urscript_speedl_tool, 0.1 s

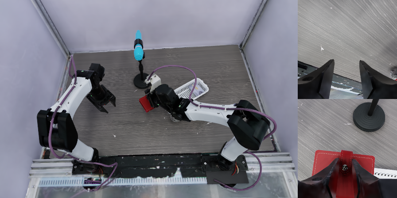R -36 813 496, -57 42 71, 78 -1 63, 20. L -238 834 449, 3 99 10, 71 -9 70, 44. Camera 953, -4 86 51, 100 5 0

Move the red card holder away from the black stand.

speedl(in_tool([-0.009, -0.125, 0.013, 0.18, 0.03, -0.11]), a=5) # right
rq_move(255) # right
speedl(in_tool([0.022, -0.006, 0.022, 0.17, -0.10, -0.22]), a=5) # left
rq_move(132) # left
